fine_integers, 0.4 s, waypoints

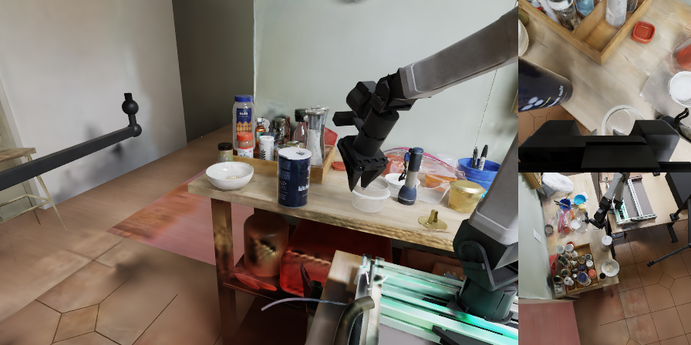R 298 -93 69, 43 -18 -89, -39 -92 -1, 31. Camera -39 482 363, 73 -57 -38, -62 -79 0
29811,-9256,6852,29053,-5944,7178,3052

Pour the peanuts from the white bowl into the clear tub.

29575,-8845,9909,29017,-5827,7188,3018
